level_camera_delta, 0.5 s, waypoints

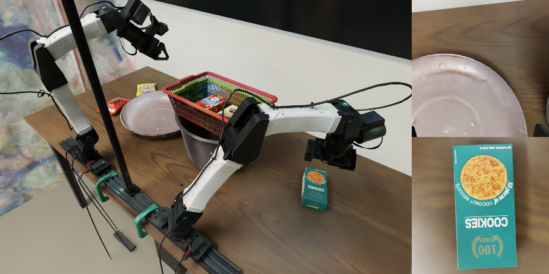R 382 572 574, 19 90 40, 93 -3 -36, 88. L -169 397 982, 52 69 50, 69 0 -72, 59. Camera 759, 1 64 77, 100 -1 0

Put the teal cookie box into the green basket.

R507523496504497504501 L500500500500500500501
